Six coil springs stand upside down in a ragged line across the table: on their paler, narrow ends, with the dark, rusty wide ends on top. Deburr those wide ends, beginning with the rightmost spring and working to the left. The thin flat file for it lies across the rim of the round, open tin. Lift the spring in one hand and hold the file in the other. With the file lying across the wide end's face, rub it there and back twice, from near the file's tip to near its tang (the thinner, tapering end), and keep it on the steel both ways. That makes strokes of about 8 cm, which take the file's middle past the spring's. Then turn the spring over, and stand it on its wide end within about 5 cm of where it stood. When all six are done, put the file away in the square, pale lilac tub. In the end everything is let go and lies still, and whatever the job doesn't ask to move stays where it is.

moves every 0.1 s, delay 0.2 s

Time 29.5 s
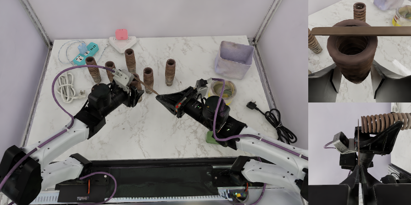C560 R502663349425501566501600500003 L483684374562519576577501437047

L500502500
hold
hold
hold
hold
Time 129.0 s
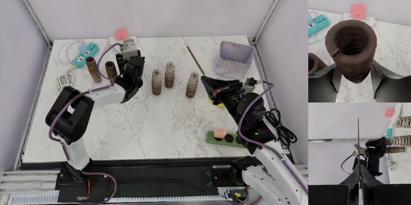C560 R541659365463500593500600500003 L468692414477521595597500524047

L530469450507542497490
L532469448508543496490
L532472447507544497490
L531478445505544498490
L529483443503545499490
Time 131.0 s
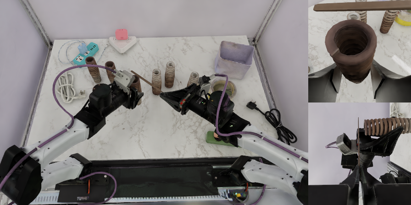C560 R504663350422502563501600498003 L482687373562523575577500437047

R501503502501505501498 L500502501
R502504503500504500498 L500503500
R502506502 L500503500
R501506501 L500503500
R501506501 L499503501
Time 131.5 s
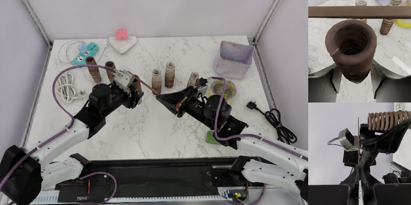C560 R502661348423500564500600500003 L482687373562522575577500437047

R501506500 L499502501
R501506500 L500503501
R501504500 L500502500
hold
hold
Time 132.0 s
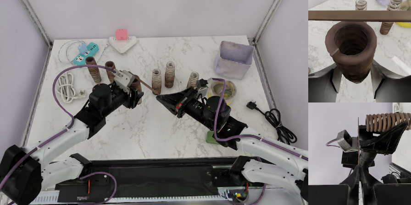C560 R502663348424500565500600500003 L483687373562523575577500437047

hold
hold
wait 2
R499505499
R499510498
R498521498498500497498
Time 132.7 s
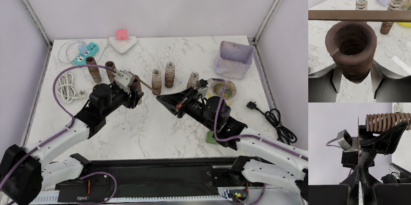C560 R502663348424500566500600500003 L482687374561523575577500437047

R498529499496500495498
R499536500494500491498
R500543501492500489498
R501544500491500487498
R501546500491500486498 L501497501
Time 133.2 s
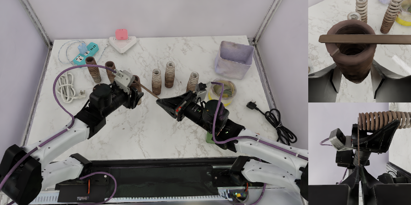C560 R502668348424502565501600499003 L482688373561524575578500437047

R499542502491500487498 L502494501
R496540504491500487499 L502492502503501498490
R487539513492500488498 L502492502503500498490
R479536520492500488498 L502492502503501498490
R471531528493500489498 L503491501503501498490
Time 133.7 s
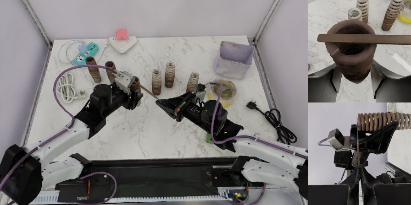C560 R501670348424503565502600498003 L482690373560526575578500438047

R466527532494500490498 L502491502503501498490
R467529530494500490498 L503491501503501498490
R470529528494500491498 L503491501503501498490
R477529522494500490498 L503492501502501498490
R483530517493500490498 L503493501
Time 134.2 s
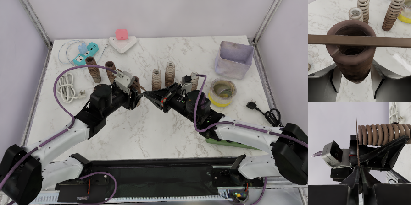C560 R489670358424502565502600498003 L481690373560526576578500438047

R495534507492500488498 L502494501
R504538500492500487498 L502495500
R515540490491500487498 L501496500
R524541481491500486498 L502496500
R534543472490500486498 L500496501
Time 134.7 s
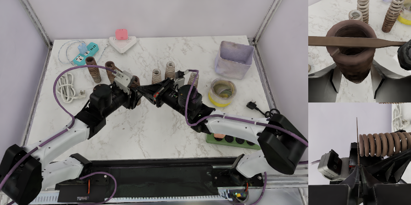C560 R484669362424501565501600499003 L482689373561524576578501437047

R538545468489500485498 L498497502
R537547470489500484498 L497498503
R534548472489500484498 L497499503
R526549479488500484498 L497500502
R520550484488500484498 L497500502
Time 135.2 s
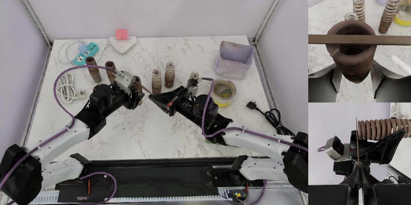C560 R496669352424501565500600500003 L483688373563523574576500435047

R507546495489500485498 L497500502
R499542502490500486498 L498500501
R487541512490500487498 L498500501
R479538520491500487498
R470533527492500489498 L501498500
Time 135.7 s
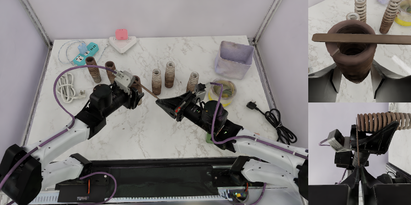C560 R501669348424501565501600500003 L482688373561524576578500437047

R466531532493500490498 L503497499
R467532530493500489498 L503497498501503499490
R470531529493500489498 L504495498502503499490
R477531522493500489498 L504495499502503499490
R483531517493500489498 L504495499502503499490
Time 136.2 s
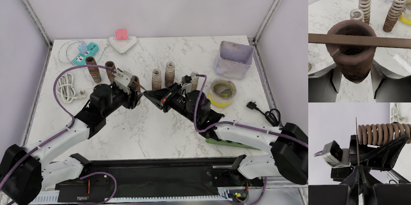C560 R489670358424502565501600499003 L481689374559525577579500439047

R495535506492500488498 L504496499502502499490
R504539499491500487498 L503496499
R515541489491500487498 L502497500
R524542481490500486498 L501497500
R534544472490500486498 L500498501
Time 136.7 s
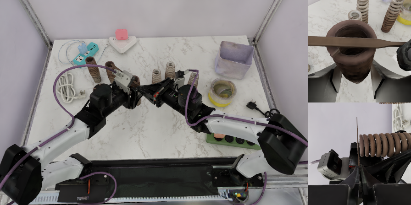C560 R484669362424501565501600499003 L482689373561525575578500437047

R537546469489500484498 L497499503
R536548470489500484498 L496500503
R534550472488500483498 L496502502
R526551478488500483498 L496503501
R520552484488500483498 L496504501
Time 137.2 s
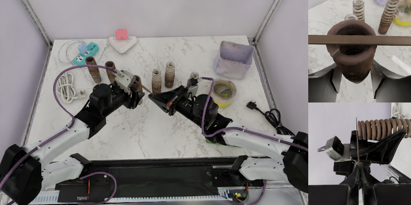C560 R496668352424500565500600500003 L483687373563522574576501435047

R510544492490500486498 L497505500
R503536497491500488498 L498505499
R500515500495500493498 L498505499
R499495501498500498498 L499505498
R506485503499502499498 L499505498
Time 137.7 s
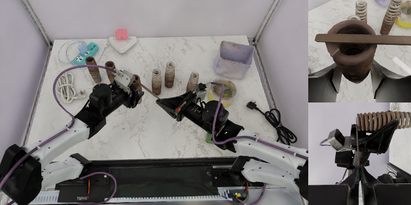C560 R502668348424500565500600500003 L483687374562522576577501437047

R513474506500505500498 L500505498
R532476515500511500498 L501507498497502501490
R549480523500517500498 L501510498497502502490
R564488531499523500498 L500515496496504506490
R569496533497525499498 L498518494496506509490
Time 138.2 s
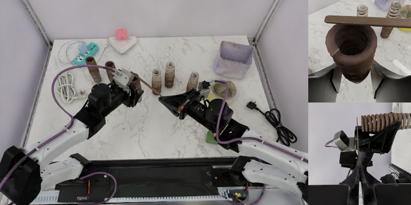C560 R506663349427498568499600502003 L482684374561519577578501438047

R570503532496525498498 L496525490495512518490
R570510532494525497498 L494530485494517526490
R557514526493520497498 L492536481494522534490
R543515519492514497498 L492541476493526538490
R521515509493506498498 L490548472491528541490
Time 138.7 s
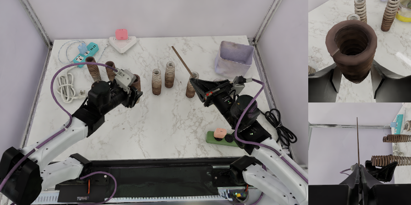C560 R534656362455493589497600507003 L482686373564527572573509432047

R508513503494501498498 L488554470489528543490
R500509500495498499498 L485557467488529544490
R499508499496498499499 L484556465488529544490
R500507499496499500498 L483554463488530544490
R500506500496499500499 L483551462489530544490
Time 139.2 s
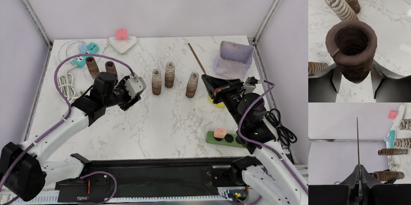C560 R542658366464497593500600504003 L479694369563555555545533417047

R501505500497499500498 L479550463489529545490
R501503500 L475548464490528545490
L472547464489527546490
L469546464489527547490
R499498499 L467544464489527548490
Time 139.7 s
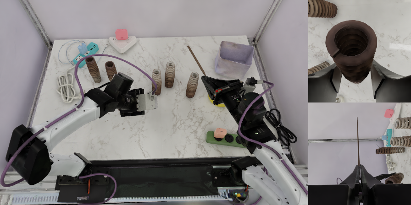C560 R542660366463500593500600500003 L479704362549579536505539408047

R499497500 L464542464489527548490
R500497500 L461539464489526549490
R500497500 L458536464490526550490
R500497500 L458530468491522545490
R500498500 L457524471491519541490
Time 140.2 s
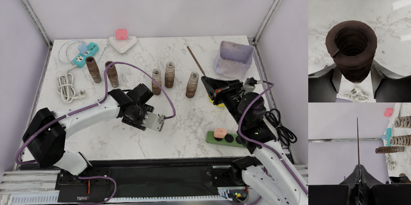C560 R542660366463500593500600500003 L478717355517596523459528413047

R500497500 L458515477492512532490
R500497500 L460509481492508526490
R500498500 L461506483492505522490
R500498500 L463506483492504520490
R500498500 L463506481491503520490
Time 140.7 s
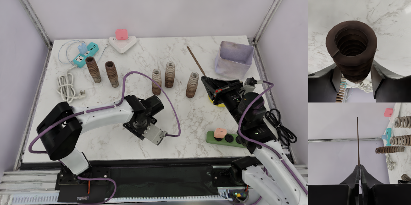C560 R542660366463500593500600500003 L476723351499598521441516421047

R500498500 L464507481491503520490
R500498500 L465507481491502519490
R500498500 L468505482492502517490
R500498500 L473503483493501513490
R500498500 L477501485494501510490
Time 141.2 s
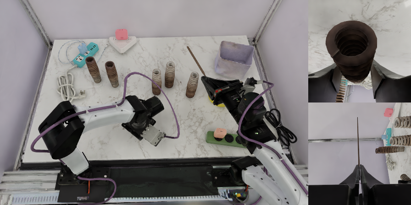C560 R542660366463500593500600500003 L473724351493598520438512422047

R500498500 L481502486494500508490
R500498500 L484502488495500507490
R500498500 L488501490496500505490
L493501494497500503490
L497500497
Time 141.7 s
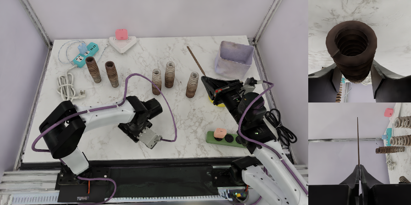C560 R542660366463500593500600500003 L468724348485597516437503423047

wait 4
L501502500
L502504500
L502511500
L502517499
L503523499
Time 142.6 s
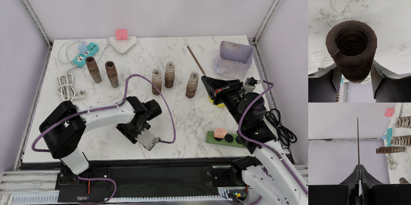C560 R542660366463500593500600500003 L466724346482597514437500423047

L504526500
L506524501500499498490
L507521501500499497490
L508514502500499497490
L507509502500500497490
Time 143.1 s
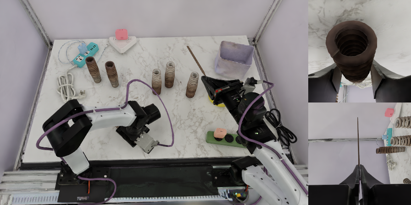C560 R542660366463500593500600500003 L465731345480597513437498423047

L506506501500500497529
L505505500499500497529
L505505500499499497528
L505505500
L505505499
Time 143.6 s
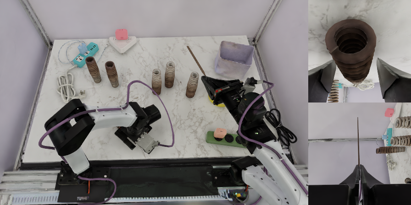C560 R542660366463500593500600500003 L465733346481597514437499423074

L504505499
L502504498
L501492498
L500479498499500501500
L499464499500492500500
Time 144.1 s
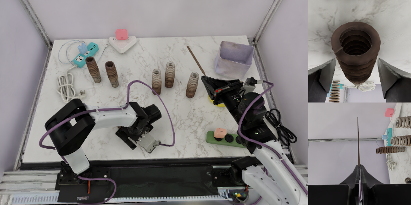C560 R542659366463500593500600500003 L467733347483598515437501423075

L501451501501483497500
L501455502503463493500
L498465499502448492500
L493478497501435491500
L493485495500428491500
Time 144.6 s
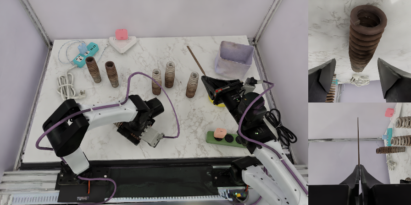C560 R542659366463500593500600500003 L469724347485598513449504414075

L496489493499425490500
L499489493499424489500
L501489494499424489500
L502490496499424490500
L502491498497423492500
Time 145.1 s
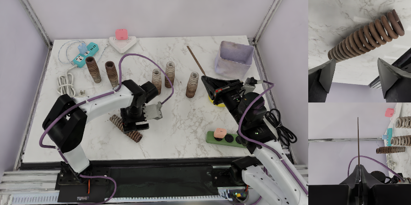C560 R542659366463500593500600500003 L467720347490599503528506404075

L502492501495423494500
L501493504493423495500
L501495506490424497500
L500497507488424497500
L500498507487425498500
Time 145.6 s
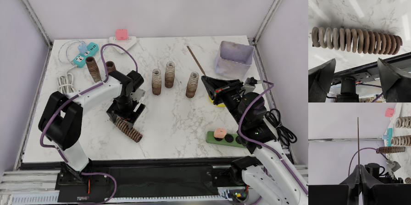C560 R542659366463500593500600500003 L464720348499600493592498462075

L500497507487425498500
L499499505486425498500
L499500502487436498500
L501498504490446499500
L504493506496465498500
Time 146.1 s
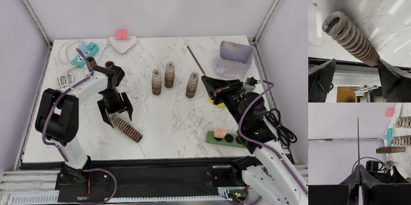C560 R542659366463500593500600500003 L461721350511598482588498547075

L505492506499478498500
L503492504501488498500
L502493503501492499500
L500494502501495499500
L500493502501496499500
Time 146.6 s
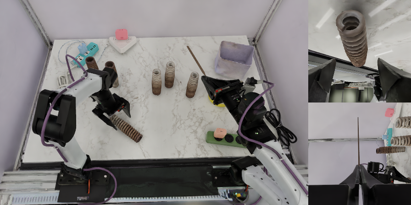C560 R542659366463500593500600500003 L462722351518596480567503574075

L499494501501497499500
L499496500
L499498499
hold
L500501498
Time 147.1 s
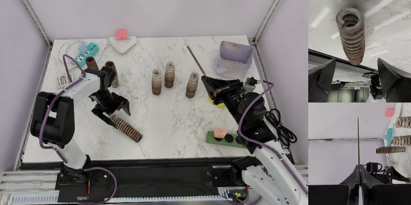C560 R542659366463500593500600500003 L462720352520596483564501577075

L500501498
L500501498
L500501498
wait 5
L502504497
L504507495
L510515490
L516521488
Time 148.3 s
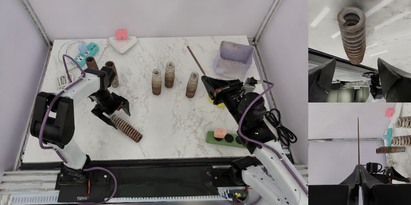C560 R542659366463500593500600500003 L462720351520596482564502577075

L519525490
L518525495504499499500
L514523504505498498500
L510522508506498498500
L507519509505499498500
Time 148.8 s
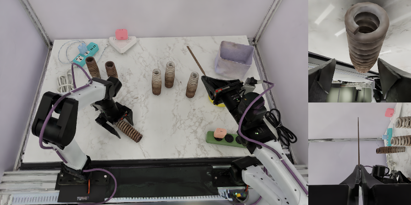C560 R542659366463500593500600500003 L465728343518596477564506576075

L506517508504499499500
L506511508503500499500
L505507508503500499500
L504504506503500499460
L504503505502500499460
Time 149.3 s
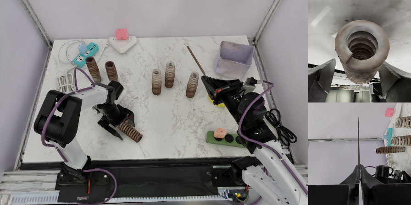C560 R542659366463500593500600500003 L466734344519596480563504578075

L504502504502500499460
L503502503501501500460
L503502502501501500460
L503502502501500500460
L502502502
